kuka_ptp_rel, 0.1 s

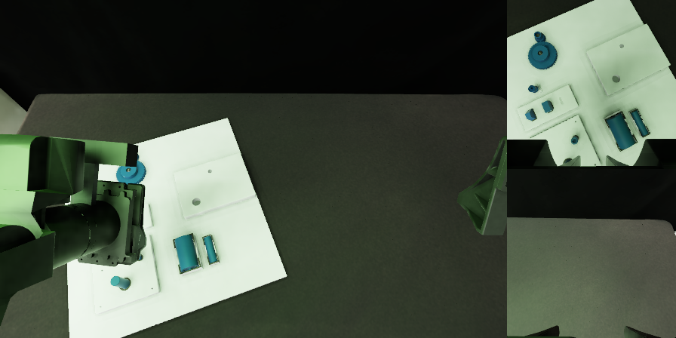R joints 0 73 72 -42 0 0, 336 -252 232, 73 -1 -68, -1 -100 1, 74. L joints -3 82 66 -46 2 2, 308 227 134, 46 -6 -88, -11 -99 1, 29. Camera 201 32 567, 47 3 -88, 1 -100 -2

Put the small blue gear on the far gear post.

L: PTP_REL {A1 -0.20, A2 -0.42, A3 -0.44, A4 -0.10, A5 0.06, A6 -0.18}
L: GRIP(28.7)
